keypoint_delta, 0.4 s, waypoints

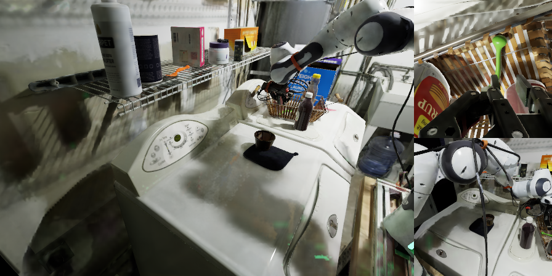R 441 433 1084, 30 94 18, -72 10 69, 23. Camera 505, 2 53 85, 100 -3 0

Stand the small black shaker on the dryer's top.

R485403480509507489434509511
